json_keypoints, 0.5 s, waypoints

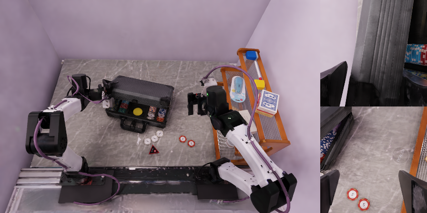R 279 -216 212, 80 17 -57, 20 -98 0, 86. L 394 174 162, 38 -89 -26, -59 -1 -81, 62. Camera -187 -1 951, 52 -4 -85, -1 -100 4
{"right": {"points": [183.0, -236.0, 280.7, 268.9, -164.3, 212.3, 290.0, -268.1, 211.9]}, "left": {"points": [348.9, 280.8, 193.0, 369.9, 173.5, 128.8, 418.2, 174.6, 195.0]}}

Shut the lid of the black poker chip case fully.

{"right": {"points": [183.0, -235.8, 280.7, 268.9, -164.0, 212.3, 290.1, -267.9, 212.0]}, "left": {"points": [348.8, 303.8, 182.9, 373.0, 199.1, 112.0, 430.4, 204.2, 185.7]}}
